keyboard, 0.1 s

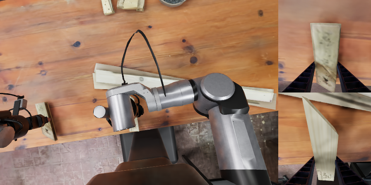R -54 728 -117, 2 99 -14, 99 0 14, 45. L -480 749 -156, 0 100 0, 97 0 25, 51. Camera 791, -3 100 -3, 100 3 0

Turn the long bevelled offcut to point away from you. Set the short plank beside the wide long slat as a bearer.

R> a4 f5 s2 x45 L> a4 f1 s1 e1 x41
